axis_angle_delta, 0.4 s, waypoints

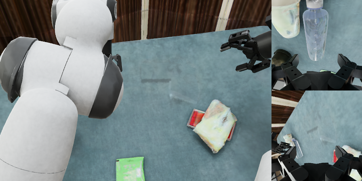R 498 -364 216, 37 58 -72, -38 -61 -69, 85. L 566 54 96, -52 12 -85, 6 -98 -17, 85. Camera -99 39 887, 61 -10 -79, -16 -99 0

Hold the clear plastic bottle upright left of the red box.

right position: 0.0 0.0 0.0
left position: -3.1 1.5 -6.5; rotation: 0.19 -0.76 -0.63 0.4; gripper: 8.5
